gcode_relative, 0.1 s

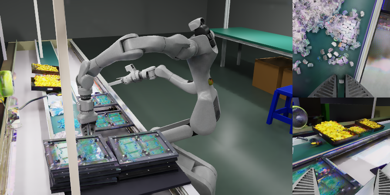R 512 -250 108, 94 -4 -33, -4 -100 2, 118. L 296 480 16, -1 1 -100, -57 -82 0, 14. Base. Camera -529 1760 806, 34 -88 -34, -93 -36 0

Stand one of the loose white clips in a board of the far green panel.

T2 G91 G1 X-1.0 Y-0.4 Z-0.9 A0.0 B0.0 C0.0 S15.0
